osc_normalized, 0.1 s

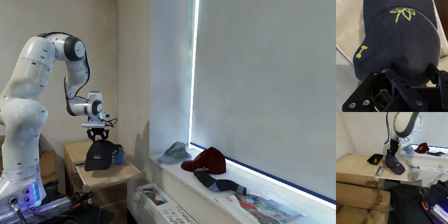R 555 174 147, 15 8 -99, -46 89 1, 54. Camera -405 -812 516, 89 44 -11, 45 -89 2

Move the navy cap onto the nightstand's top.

[0.000, 0.000, 0.000, 0.000, 0.000, 0.000, 0.66]
